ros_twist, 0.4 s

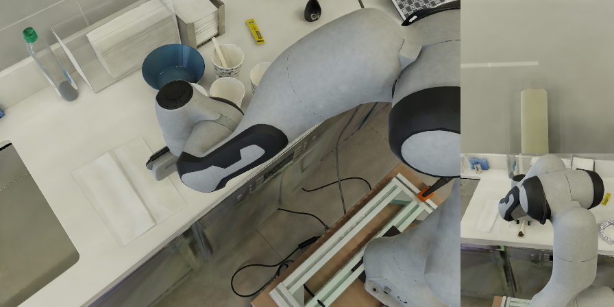R 513 238 13, 0 0 -100, -4 -100 0, 49. Camera 173 396 780, 34 -29 -89, -64 -77 1

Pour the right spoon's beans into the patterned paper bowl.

twist: {linear: {x: 0.000, y: -0.001, z: 0.000}, angular: {x: 0.00, y: 0.00, z: 0.00}}
gripper: {position: 0.050}
